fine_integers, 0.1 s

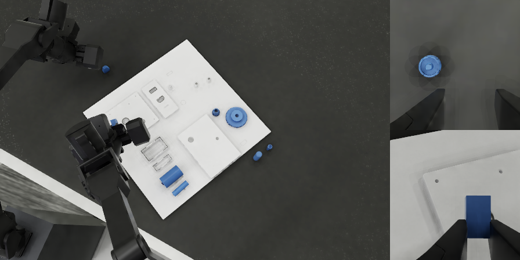R 351 109 83, 64 33 -69, 59 -79 17, 9. L 515 300 51, 32 1 -95, 15 -99 4, 25. Camera 185 -180 897, 27 11 -96, 34 -94 -1
35083,10864,8308,-26270,-9877,-11911,888,51473,29962,5072,30717,2483,5056,2506

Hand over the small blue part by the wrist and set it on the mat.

35082,10866,8299,-26272,-9880,-11907,308,48309,24590,6300,29538,4022,2879,2482
